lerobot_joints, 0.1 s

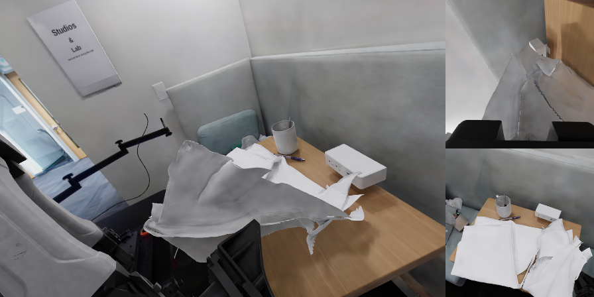R joints -57 108 47 16 -74 67, 321 -171 222, 91 36 -20, -31 26 -91, 13. Camera 307 -357 477, 12 87 -47, 87 -32 -37
{"j1.pos": -56.7, "j2.pos": 107.8, "j3.pos": 47.2, "j4.pos": 15.5, "j5.pos": -73.7, "j6.pos": 67.1, "grip.pos": 18}

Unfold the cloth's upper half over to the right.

{"j1.pos": -59.0, "j2.pos": 115.3, "j3.pos": 49.8, "j4.pos": 16.0, "j5.pos": -74.9, "j6.pos": 65.9, "grip.pos": 0}
